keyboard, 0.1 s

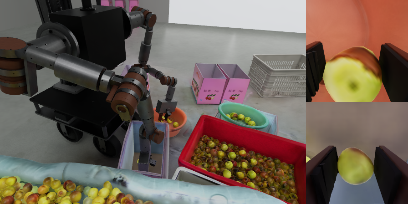R -38 840 605, 0 100 1, -9 0 -100, 34. L 70 845 1024, -23 95 -20, -79 -31 -54, 45. Base. Camera 952, 0 56 83, 100 0 0

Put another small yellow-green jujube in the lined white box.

R> f6 w1 x6 L> a1 f6 x6
